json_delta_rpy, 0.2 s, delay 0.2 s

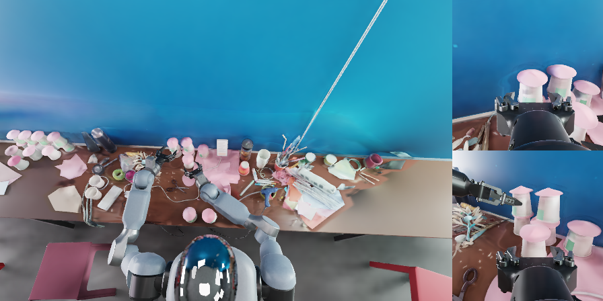R 608 215 48, 74 52 -42, 57 -82 -1, 76. L 681 333 121, 87 -24 -43, -27 -96 0, 77. Camera 46 -36 1277, 48 1 -88, 4 -100 1

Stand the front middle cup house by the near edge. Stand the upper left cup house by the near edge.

{"right": {"position": {"x": 6.5, "y": 3.0, "z": -2.7}, "rotation": {"roll": -0.1, "pitch": -0.1, "yaw": 0.2}, "grip": 0.67}, "left": {"position": {"x": 6.6, "y": -2.0, "z": -3.0}, "rotation": {"roll": 0.1, "pitch": -0.3, "yaw": -0.2}, "grip": 0.68}}
